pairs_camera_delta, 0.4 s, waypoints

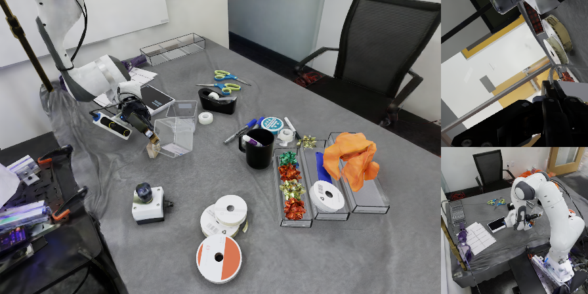R -191 -22 778, 58 61 -54, 43 32 84, 3. Camera 612, -5 -73 -68

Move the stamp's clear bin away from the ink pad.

position x=+12 y=-26 z=-26 rotation rx=+3.8 ry=-16.0 rz=+10.7 grip=-2
